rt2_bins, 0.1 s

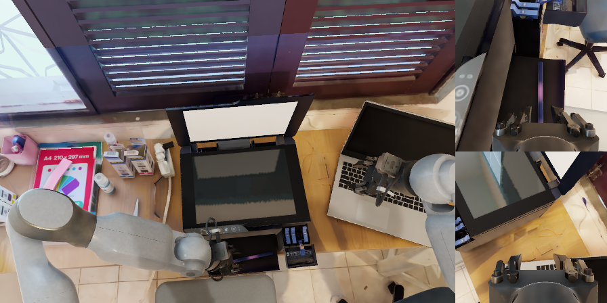R 449 -417 296, 36 18 -91, 86 -43 25, 55. L 282 -107 60, 7 -49 -87, -99 -14 0, 35. Camera 136 -53 1203, 41 -3 -91, -7 -100 0

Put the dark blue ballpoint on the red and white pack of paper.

0 128 128 128 128 128 128 96 128 128 127 128 128 128 157
